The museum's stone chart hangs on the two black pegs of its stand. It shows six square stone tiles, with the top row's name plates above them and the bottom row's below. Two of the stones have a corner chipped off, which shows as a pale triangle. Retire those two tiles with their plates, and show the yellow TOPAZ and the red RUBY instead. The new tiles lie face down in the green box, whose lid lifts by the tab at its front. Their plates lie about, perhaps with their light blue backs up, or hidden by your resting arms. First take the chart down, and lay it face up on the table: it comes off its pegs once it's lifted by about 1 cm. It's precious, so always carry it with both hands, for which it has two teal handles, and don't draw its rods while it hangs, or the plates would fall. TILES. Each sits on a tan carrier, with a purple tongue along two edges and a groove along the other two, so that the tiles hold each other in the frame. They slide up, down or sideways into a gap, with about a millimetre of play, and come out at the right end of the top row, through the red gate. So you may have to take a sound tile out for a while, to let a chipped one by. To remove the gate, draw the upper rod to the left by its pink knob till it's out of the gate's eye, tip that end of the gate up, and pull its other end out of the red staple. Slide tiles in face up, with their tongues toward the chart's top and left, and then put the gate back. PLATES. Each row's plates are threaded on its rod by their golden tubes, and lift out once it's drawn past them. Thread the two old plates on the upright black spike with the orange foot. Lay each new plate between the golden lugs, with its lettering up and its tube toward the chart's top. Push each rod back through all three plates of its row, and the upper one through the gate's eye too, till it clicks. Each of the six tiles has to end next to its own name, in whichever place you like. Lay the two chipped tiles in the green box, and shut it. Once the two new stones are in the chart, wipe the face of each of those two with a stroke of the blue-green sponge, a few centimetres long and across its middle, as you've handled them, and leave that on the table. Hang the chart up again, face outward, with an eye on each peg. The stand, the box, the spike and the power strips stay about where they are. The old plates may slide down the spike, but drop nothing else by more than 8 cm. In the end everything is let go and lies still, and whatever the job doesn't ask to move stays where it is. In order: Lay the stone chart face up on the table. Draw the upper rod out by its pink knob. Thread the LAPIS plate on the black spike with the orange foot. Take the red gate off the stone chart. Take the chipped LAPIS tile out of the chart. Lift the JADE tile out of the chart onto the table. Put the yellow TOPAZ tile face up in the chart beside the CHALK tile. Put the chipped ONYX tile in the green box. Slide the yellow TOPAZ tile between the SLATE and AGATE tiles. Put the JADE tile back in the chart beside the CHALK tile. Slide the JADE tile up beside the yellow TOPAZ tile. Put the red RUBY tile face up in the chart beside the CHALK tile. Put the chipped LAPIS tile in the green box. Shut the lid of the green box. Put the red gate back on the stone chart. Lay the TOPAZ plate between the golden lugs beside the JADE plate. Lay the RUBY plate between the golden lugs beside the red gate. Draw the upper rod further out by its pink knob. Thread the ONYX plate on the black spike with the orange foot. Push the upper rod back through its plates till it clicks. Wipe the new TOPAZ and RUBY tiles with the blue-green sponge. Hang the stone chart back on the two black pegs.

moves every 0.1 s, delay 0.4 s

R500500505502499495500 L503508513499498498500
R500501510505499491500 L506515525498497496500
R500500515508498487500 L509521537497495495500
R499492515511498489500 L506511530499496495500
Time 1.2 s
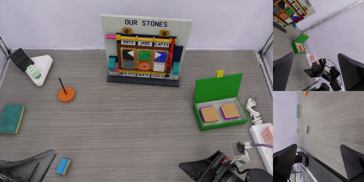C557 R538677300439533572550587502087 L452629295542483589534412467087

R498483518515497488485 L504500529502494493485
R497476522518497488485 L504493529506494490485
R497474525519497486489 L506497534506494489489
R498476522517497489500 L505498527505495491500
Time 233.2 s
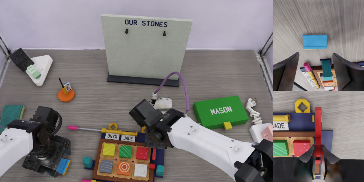C557 R517696326505591541599500489010 L439703309493600503528499596065

hold
hold
hold
hold
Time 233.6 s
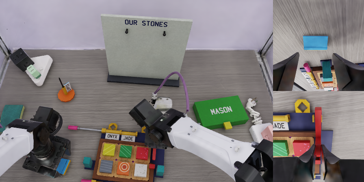C557 R517696326505591541599500489010 L439703309493600502527500596065

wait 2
R499503498499500501491 L500496501501507500500
R499505497 L500493500501514501500
R499508496497500501491 L500492500501522501500
R499509496497500501490 L500492500500527501500
R498507497497500501491 L501493499501531501500
R498506497 L501495498500532501500
R498504497 L501496497500533500500
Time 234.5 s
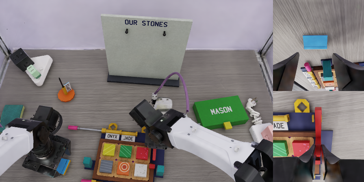C557 R517697326505591541599500489010 L438702309493600503536500593065

R498503498 L501496499500533500500
R496503496 L502496500501534500500
R495502493 L503497500501534500500
R495502491 L503498499501534500500
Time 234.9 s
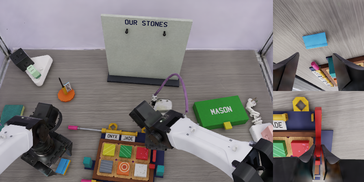C557 R517698325505592540599500489010 L438701309493600504555500583065

R496501489 L503498500501534500500
R496501487 L503498502501534500500
R495499486 L504498503501534500500
R496498488 L504498503501534500500
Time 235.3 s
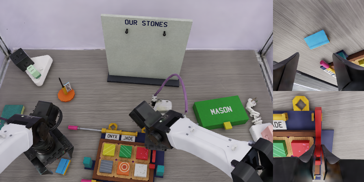C557 R517699325504592539599500488010 L438700308494600506576501565065

R496498488 L504499502501534500500
R497500491496499501490 L504499501501534500500
R498502494492499501490 L504499502501534500500
R498502494492499501490 L504499503502534499500
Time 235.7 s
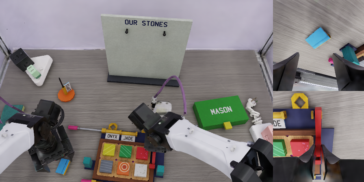C557 R516699324505592539599500488010 L438699308496600507591501542065

R498502495493499501490 L504499503502534499500
R498501495495499500490 L504500503501534499500
R499500495496499500490 L505499503501535499500
R499500496497499500491 L505499503502535499500
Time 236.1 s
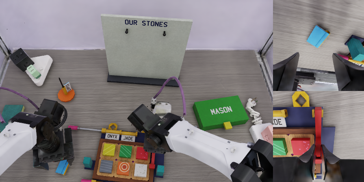C557 R516700323504593537599501488010 L438698308498600507599501512065

R499500496497499500491 L505499503502534499500
R499500496497499499491 L505500503502534499500
R500499497 L505499503501534499500
R500499499 L505499503501534499500
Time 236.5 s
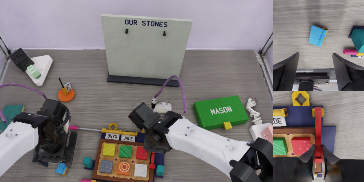C557 R516700323503594535599501488010 L438698308500600507599501484065

L505499503501534498500
L506499502501534498500
R500498501 L506499502501534498500
R500498502 L506499502501534498500
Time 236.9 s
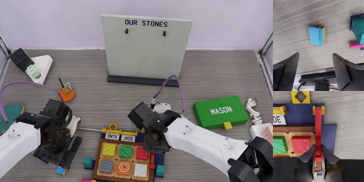C557 R516700322504594533599500488010 L438698308501600507592501460065

R500498502 L506499502501534498500
R500498502 L506499501502534498500
R500498502 L507499501502534498500
R500498502 L507499500501535498500
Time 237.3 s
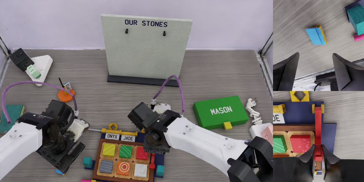C557 R516700321504595532599500488010 L438698308503600505577501437065

R500498502 L506499499501534498500
R500498501 L505499498501534498500
R500498501 L505499498501534497500
R500498502 L506500497500534497500
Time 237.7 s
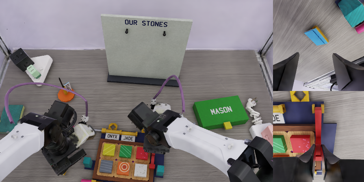C557 R516700321504595532599500488010 L438698309504600504557501418065

R500498502 L506501495500535498500
R500498501 L506503494499535498500
R500499501 L506503493499535498500
L505505492499534498500
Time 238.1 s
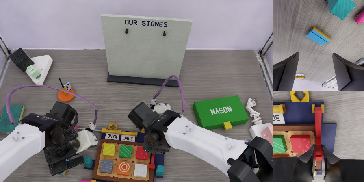C557 R516700321504595532599500488010 L438697310506600503532501405065

L505506492499534498500
L505509492499527498500
L505511492499520498500
L506513493499514498500
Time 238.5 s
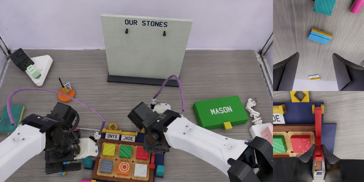C557 R516700322504595532599500488010 L439697310506600502505501400065

L506514494500511497500
L507514497500509497500
L507513497500508497500
L507510498500506497500
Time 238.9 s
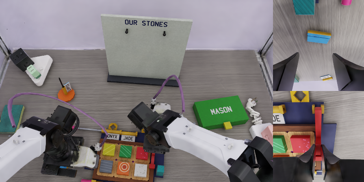C557 R516700322504595532599500488010 L438699308505600499485499401065

L507510497500505497500
L506509496499505497500
L506509495499504497500
L506508495499504497500
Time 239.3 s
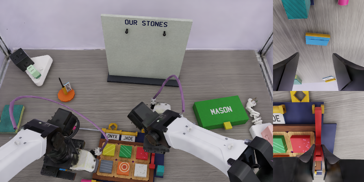C557 R516700322504595532599500488010 L439701309506600500482501402065

L505507495499503498500
L505504498499503499500
L503502500
hold
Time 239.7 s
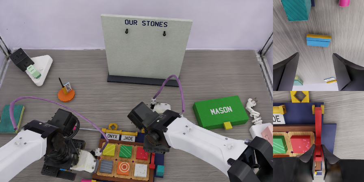C557 R516700322504594533599500488010 L439702308507600499480501402065

hold
hold
hold
R499500498499499501490 L502502499499504496500
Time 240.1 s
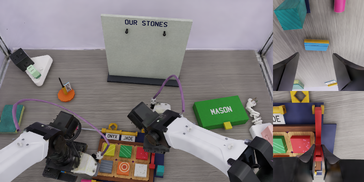C557 R516700322504594533599500488010 L440703308508600498478500403065

R498500496 L505504497499508492500
R498500496 L505504497499508493500
R499500496 L503503497499505495500
R499500496 L502504501500502497500
R499501496 L501507502
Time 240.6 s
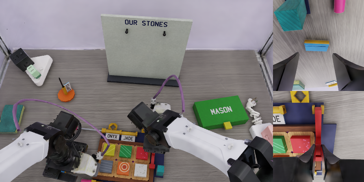C557 R516700322504594533599500488010 L441704308510599497474500403065

R499501496 L499511501
R499502496 L498514500
R499501496 L498510500
R499502496 L499506501
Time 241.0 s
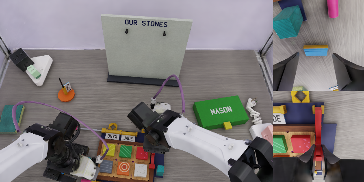C557 R516700322504594533599500488010 L443705307514599496470501405065

R499502496 L499502502
R500503497495499500491 L498501501
R500505499493500501490 L498501499
R500506500490500501491 L498501499
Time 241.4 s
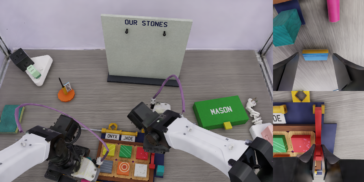C557 R515700322504594533599500488010 L442708307514599496469500405065

R500508501488500501491 L498501499
R499509500487499500491
R499509500487499500490
R499510500487500501491 L500501499500500500460
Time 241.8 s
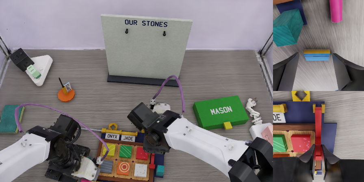C557 R515700321503595532599501489010 L442708307514599496470501405065

R500511501486500501491 L500500499500500500460
R500509500489500500490 L500500499500500500460
R499508500492500500491 L500500500500500500460
R499506499494500500490 L500500500500500500460
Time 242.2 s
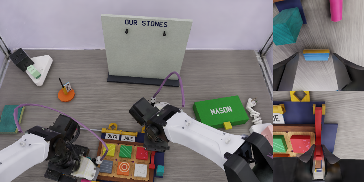C557 R516701322502597523599501489010 L442708307515599496470500405055

R500505500495500499490 L500500500500500500460
R500505500495500499491
R500506500496500499491
R500506500496500499491
